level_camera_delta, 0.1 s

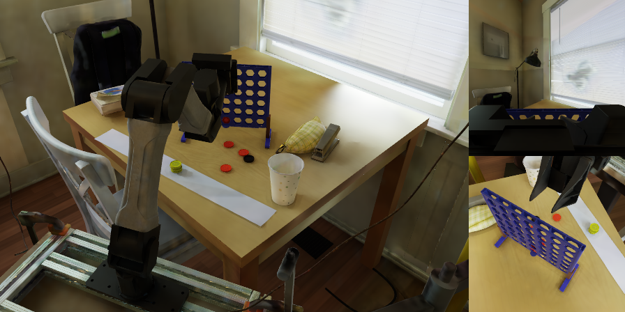R -34 482 1064, 12 -31 94, 99 0 -12, 53. Camera 726, 0 59 81, 100 0 0

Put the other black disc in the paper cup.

R504484457491502501499
